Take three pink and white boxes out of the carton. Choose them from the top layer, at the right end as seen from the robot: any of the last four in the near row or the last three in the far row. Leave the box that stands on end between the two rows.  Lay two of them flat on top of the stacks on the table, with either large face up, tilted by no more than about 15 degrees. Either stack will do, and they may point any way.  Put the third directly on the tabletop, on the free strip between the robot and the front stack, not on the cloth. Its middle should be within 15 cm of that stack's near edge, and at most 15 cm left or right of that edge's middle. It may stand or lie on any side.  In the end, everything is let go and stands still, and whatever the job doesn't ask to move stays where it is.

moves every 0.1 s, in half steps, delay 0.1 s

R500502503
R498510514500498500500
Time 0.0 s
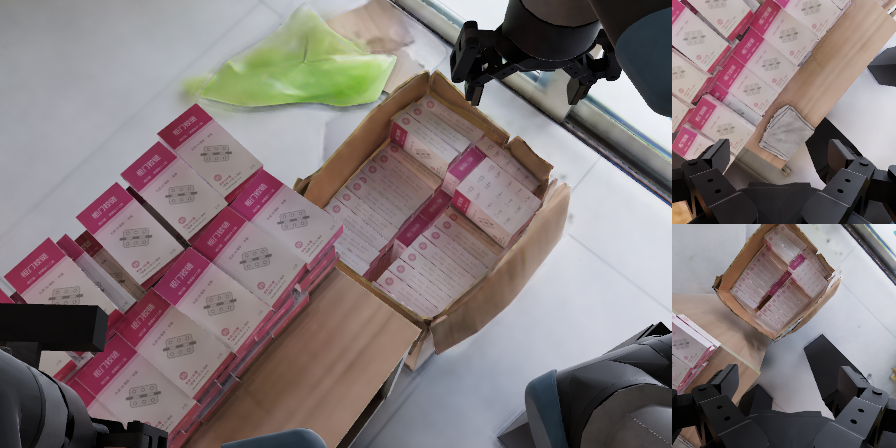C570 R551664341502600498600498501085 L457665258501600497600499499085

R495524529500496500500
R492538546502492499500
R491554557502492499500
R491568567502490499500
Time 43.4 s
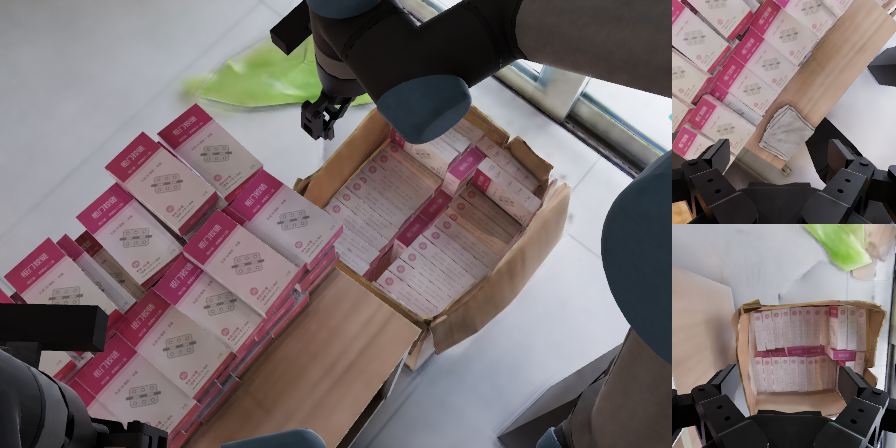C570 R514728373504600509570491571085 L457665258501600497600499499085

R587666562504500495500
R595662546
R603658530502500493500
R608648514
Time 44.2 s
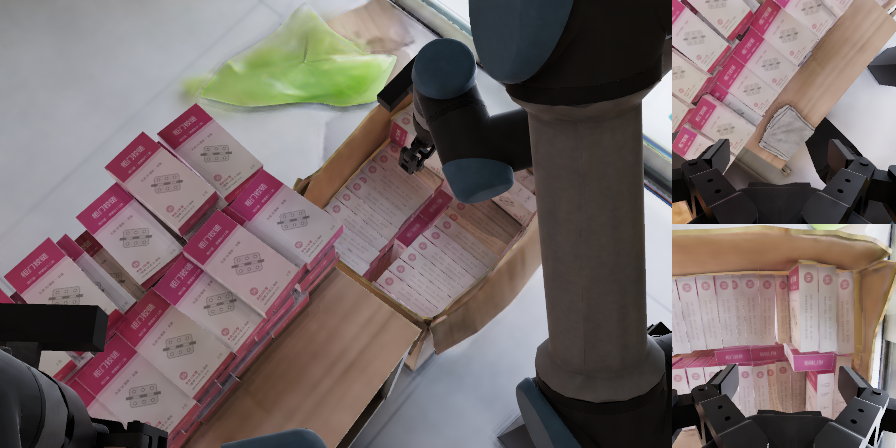C570 R548778383510599513569484571085 L457665258501600497600499499085

R585584460
R577570456501500494500
R567556457
R554546459
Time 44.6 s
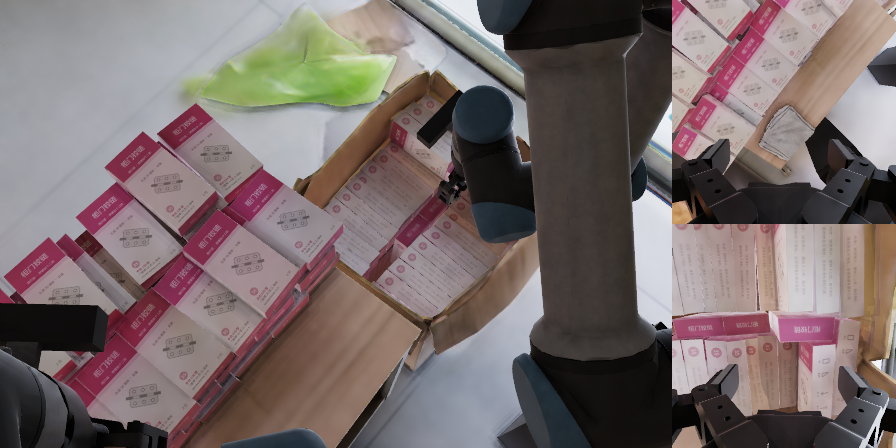C570 R564794377513598515568480570085 L457665258501600497600499499085

R543534465499500498500
R531526471
R520516480
R508508487
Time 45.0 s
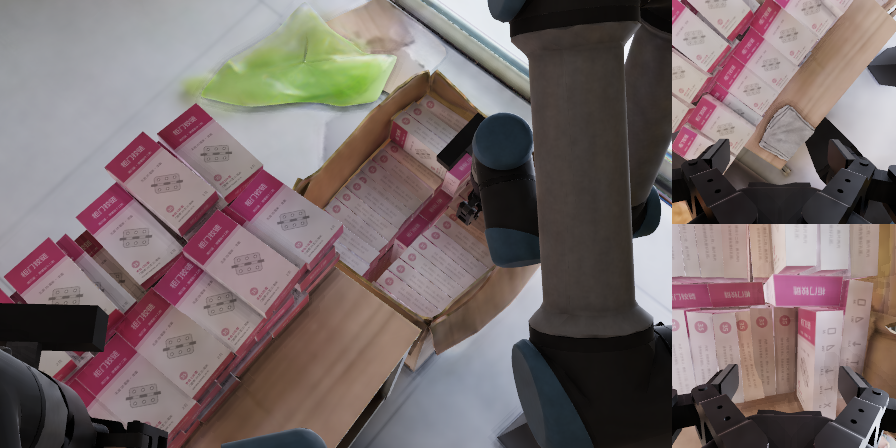C570 R571798372514598515568479570085 L457665258501600497600499499085

R501504492
R500502493
R500502493
R500502493
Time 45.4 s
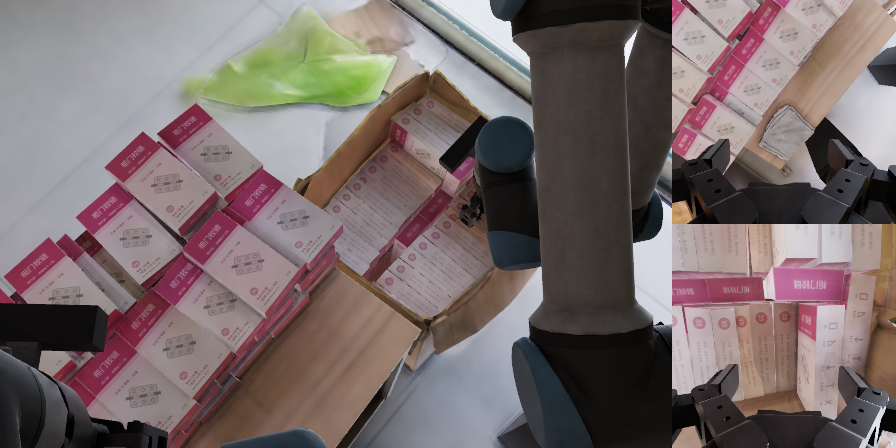C570 R571798372514598515568480570085 L457665258501600497600499499085

R499502496
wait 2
R500512500500500497500
R500522500
R500530500
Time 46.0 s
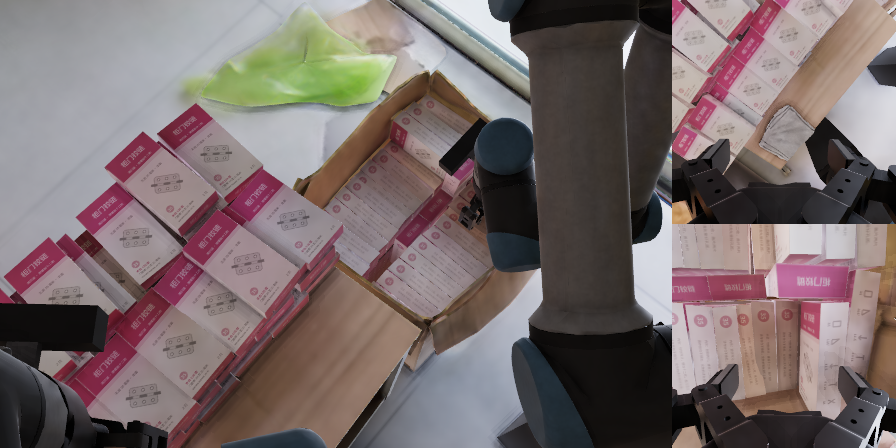C570 R571800371515598515568479570085 L457665258501600497600499499085

R498528501
R498524501
R498520501
R492512496
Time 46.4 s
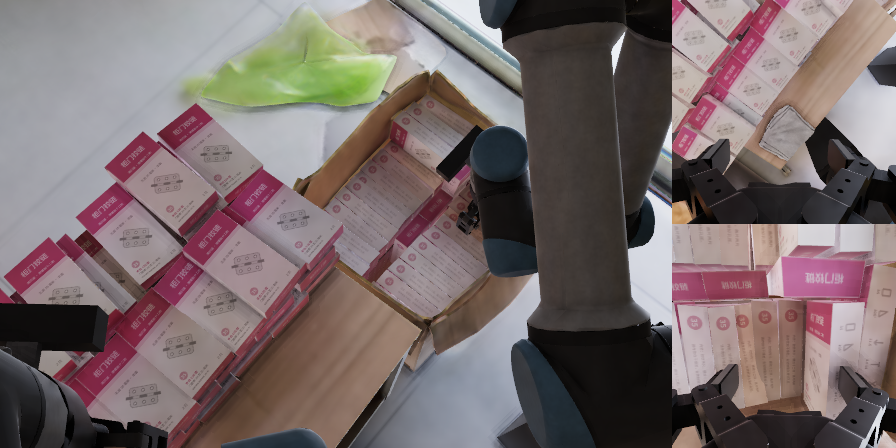C570 R571805371515598515568479570085 L457665258501600497600499499085

R487508490
R484502485
R484502485
R490502490
